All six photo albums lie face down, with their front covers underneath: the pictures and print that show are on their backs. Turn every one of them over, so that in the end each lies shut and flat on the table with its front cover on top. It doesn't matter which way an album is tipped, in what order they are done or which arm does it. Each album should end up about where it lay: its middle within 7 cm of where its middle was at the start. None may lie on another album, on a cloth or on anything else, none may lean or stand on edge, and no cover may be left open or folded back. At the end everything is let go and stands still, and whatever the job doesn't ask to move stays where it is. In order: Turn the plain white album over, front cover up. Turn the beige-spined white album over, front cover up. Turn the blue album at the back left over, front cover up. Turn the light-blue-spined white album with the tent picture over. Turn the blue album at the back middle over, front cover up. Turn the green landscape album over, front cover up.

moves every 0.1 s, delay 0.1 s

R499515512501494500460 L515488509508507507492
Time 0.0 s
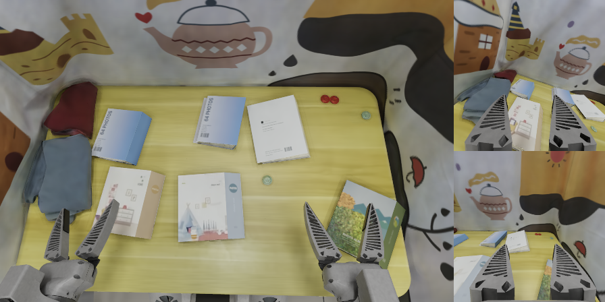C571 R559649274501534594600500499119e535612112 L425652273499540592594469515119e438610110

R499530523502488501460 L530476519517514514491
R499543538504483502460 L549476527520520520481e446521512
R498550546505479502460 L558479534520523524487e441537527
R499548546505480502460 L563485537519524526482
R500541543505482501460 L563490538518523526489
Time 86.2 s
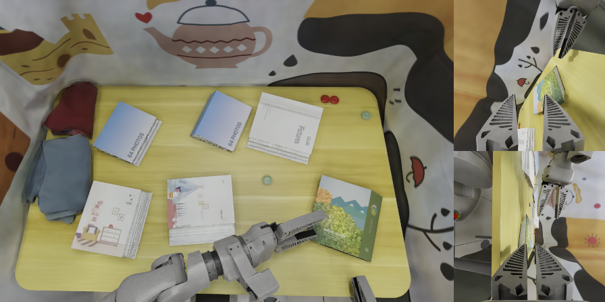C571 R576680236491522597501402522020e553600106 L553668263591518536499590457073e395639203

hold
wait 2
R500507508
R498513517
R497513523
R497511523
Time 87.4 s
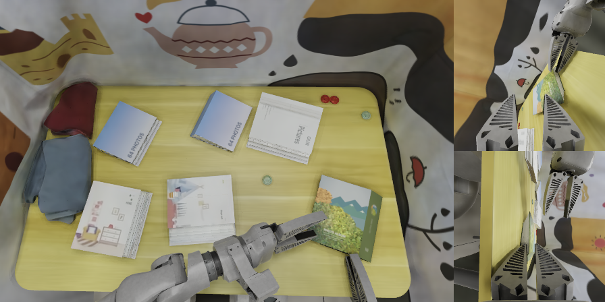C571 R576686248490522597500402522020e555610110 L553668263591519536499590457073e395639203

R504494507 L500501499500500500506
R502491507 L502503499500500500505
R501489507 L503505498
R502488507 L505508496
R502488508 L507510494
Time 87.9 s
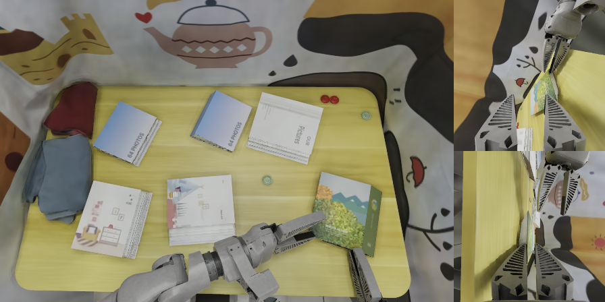C571 R578682252491522597499402522020e556610111 L553670262591519536498590457079e396640203

R501487508 L509513493
R501487508 L510515493
R502486508 L511518492
R502486508 L513521491
R501486509 L531512504
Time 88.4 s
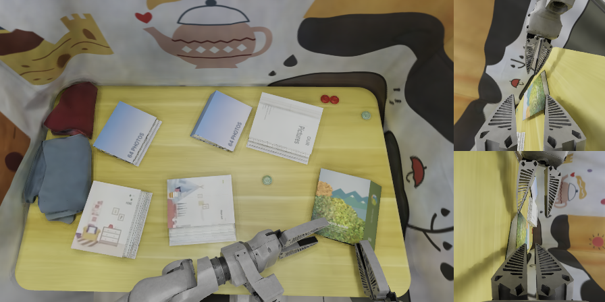C571 R580676256491522597499402522020e558609110 L557679259591519536498590457079e401642203

R501486509 L548502519
R502486510 L551493528
R502487510 L545492528
R502488510 L535491523502500500495
R502488509 L527490520502500500495
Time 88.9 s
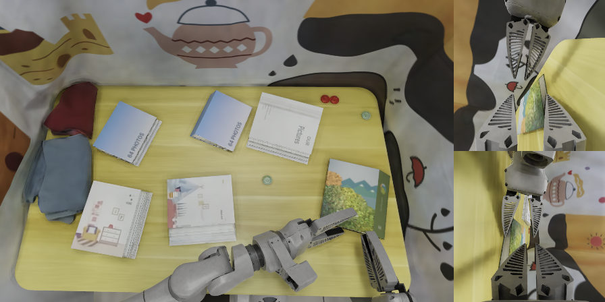C571 R581670261491522597500402522020e560609110 L577681267592519536498590456078e418646210

R502490509 L517491516501500500472
R503491509 L510491512500500500476
R503493508e509499502 L505492507500500499460
R502493508499500501500 L502494505501499499460e503501498
R500496501 L501495503501499500468
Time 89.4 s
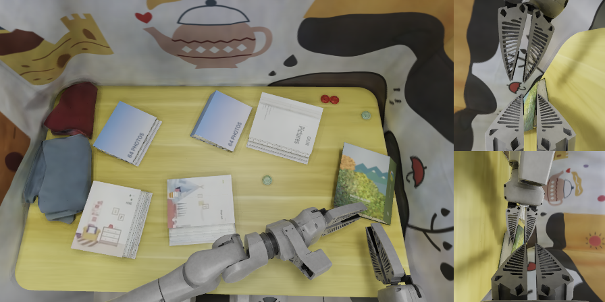C571 R582665265491522597500403522020e562609111 L583678272591519536498590457018e425645215

R500497495 L502497499
R500499485 L501497500
R498499477 L500498501
R497501483 L500498501
R498501493
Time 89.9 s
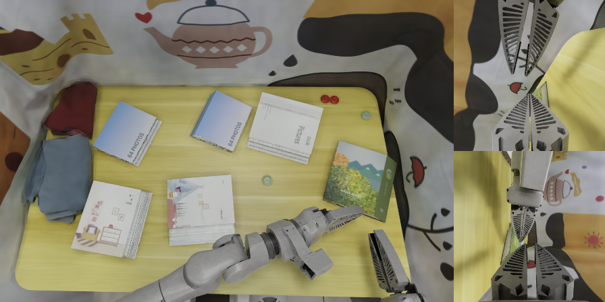C571 R583664260491523597500403523020e562605109 L583677272591519536498590457000e425645215

R498500499
R498500499
R498500499
R498500499
hold
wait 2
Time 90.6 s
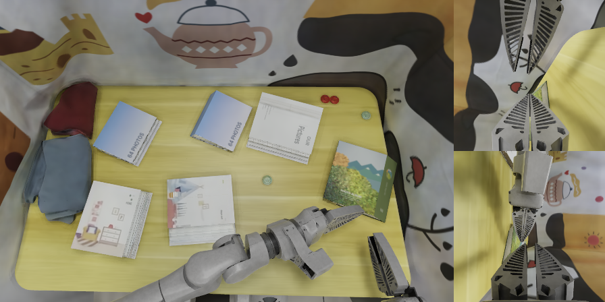C571 R582664259490523597500403523020e561602108 L583677273591519536498590457000e426645216

hold
R505486485500502500500 L507501511504501502520
R510471470500504500500 L514501521508502505520
R515463454499507501500 L522498533512504508539
R519462444498509501500 L528497539514505510525
R521467439498509501500e450447489 L528496541515506510521
R521472438498509500500e447458496 L527496538515506509510
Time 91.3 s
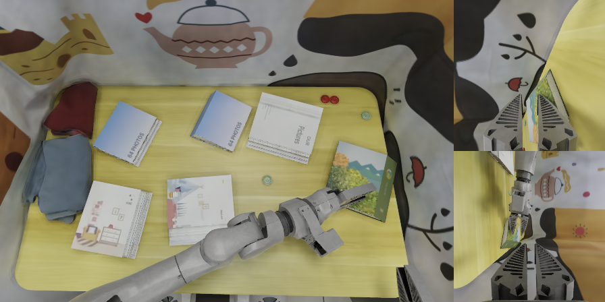C571 R589649241499523597503403523020e551583101 L591680286590525536485595473042e435639227

R519479444498509500500 L517497523509504505505
R518485450498508500500 L508499508503502501500
R514494461498506500500e473491504 L503503499
R511499471498504500500e478502504 L501504498
R506500486 L501503498
